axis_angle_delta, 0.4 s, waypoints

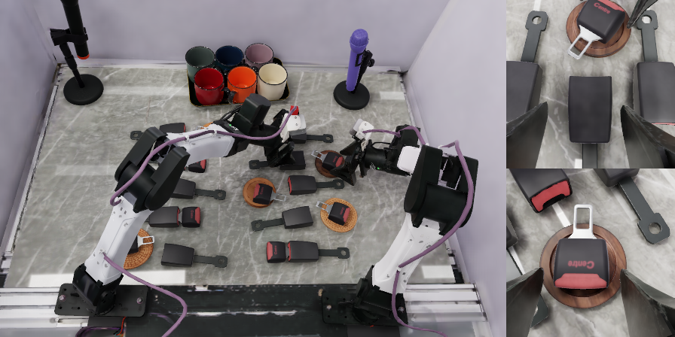R 397 -279 39, 41 80 -44, 89 -46 0, 75. L 407 -136 72, 12 -89 -45, -99 -12 -3, 69. Camera -165 12 963, 49 -4 -87, 2 -100 6

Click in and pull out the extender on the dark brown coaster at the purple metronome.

right position: -0.2 0.0 -0.6; rotation: -0.62 -0.72 0.31 0.4; gripper: 7.4
left position: -0.5 0.4 -3.3; rotation: 0.71 0.70 0.00 2.4; gripper: 6.8
